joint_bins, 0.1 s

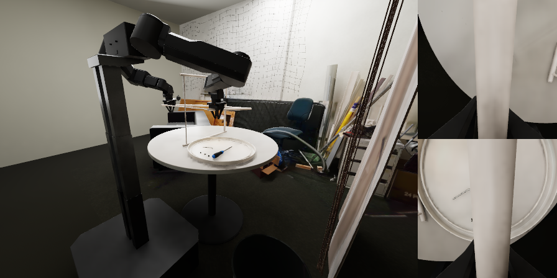R joints -60 48 87 -113 -83 -65 65, 374 -242 231, 7 -2 -100, 0 -100 2, 24. L joints 63 -49 -91 113 93 64 -55, 374 232 223, 8 -2 -100, 0 -100 2, 23. Camera -384 -854 409, 71 63 -31, 67 -75 0

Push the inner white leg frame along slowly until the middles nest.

129 127 128 129 128 129 127 49 130 129 126 129 128 131 127 62
